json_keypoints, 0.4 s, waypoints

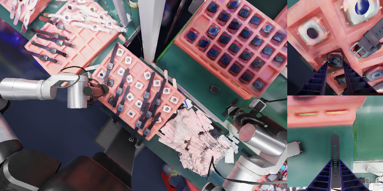R 587 -301 118, 42 0 -91, 0 -100 0, 18. L 206 293 44, 0 -1 -100, 90 -44 1, 36. Camera 369 115 801, -3 -2 -100, 63 -78 -1
{"right": {"points": [537.1, -300.2, 227.0, 587.1, -281.6, 117.9, 587.0, -319.5, 118.0]}, "left": {"points": [205.9, 293.8, 164.4, 231.7, 280.6, 44.6, 181.1, 305.2, 44.2]}}

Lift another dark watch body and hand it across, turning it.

{"right": {"points": [538.4, -299.9, 218.3, 588.2, -287.8, 109.1, 588.0, -313.1, 109.1]}, "left": {"points": [205.9, 293.9, 164.5, 225.8, 283.5, 44.6, 186.9, 302.4, 44.3]}}
